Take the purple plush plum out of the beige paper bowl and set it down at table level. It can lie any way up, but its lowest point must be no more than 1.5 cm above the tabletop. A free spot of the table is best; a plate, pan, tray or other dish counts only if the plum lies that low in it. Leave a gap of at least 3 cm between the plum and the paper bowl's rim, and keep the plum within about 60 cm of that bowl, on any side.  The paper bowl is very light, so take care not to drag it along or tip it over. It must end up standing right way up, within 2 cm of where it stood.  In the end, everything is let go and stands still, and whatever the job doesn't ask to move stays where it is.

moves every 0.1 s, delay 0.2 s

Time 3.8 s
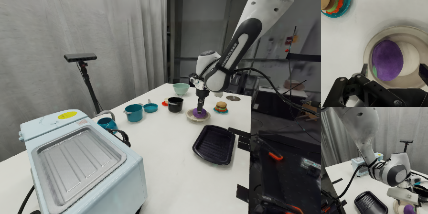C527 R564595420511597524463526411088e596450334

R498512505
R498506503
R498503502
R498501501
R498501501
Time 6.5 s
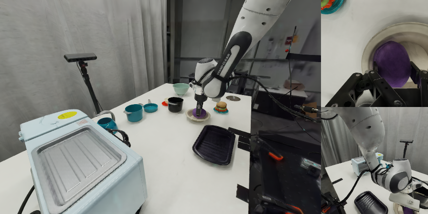C527 R563601423510597524463526411055e594455338

R482445478
R472439467
R460448455
R453458448
R450477445499503499490
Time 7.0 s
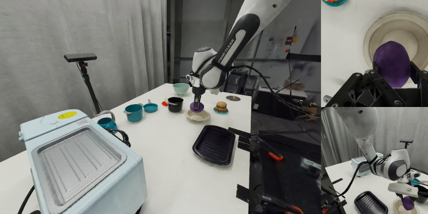C527 R555587419509596525464526410055e596449331

R449492445499503499490
R453509451500503498490
R456520458501503498490
R465530469501503498490
R471539479502503498490
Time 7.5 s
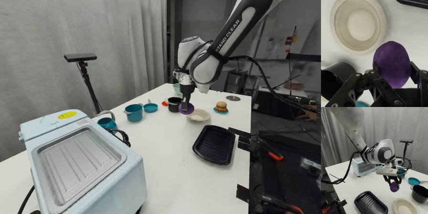C527 R534581398508597522464524410055e594444320

R478542492503502498490
R481543501503502499490
R485538507503502500490
R487534510503501500490
R489525511504501500490
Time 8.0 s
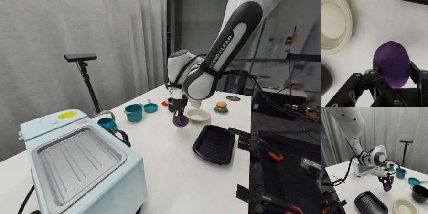C527 R526593387511597521463523410055e586449320

R490519510504501500490
R491512510503501501490
R493507510503501501490
R494504510503501501490
R494503509503501501490
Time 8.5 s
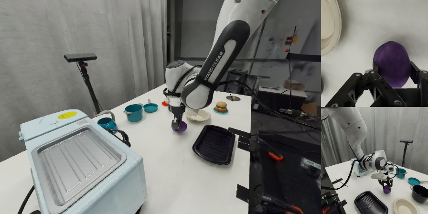C527 R524601387511597521463524410055e581454322

R495503509503501501490
R495503509503501501490
R496503508
R498503507
R499503505
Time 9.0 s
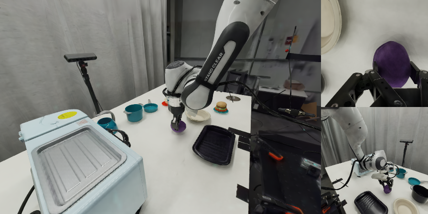C527 R523601388510597522463525410055e581455322

R500501503
hold
hold
hold
R500499498
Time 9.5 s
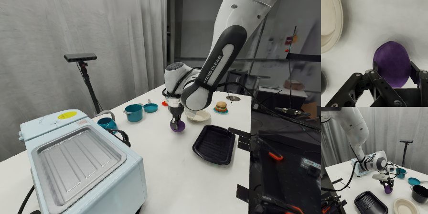C527 R523602389510597524462526411055e580456323

R500499498
R500499498
R500499498
R500499498
R500499498
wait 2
R501498499500500500533
R501498499500500500533
R500493498500500500533
R500489497500500500525
R499477494500500499517
R499466491500500499508
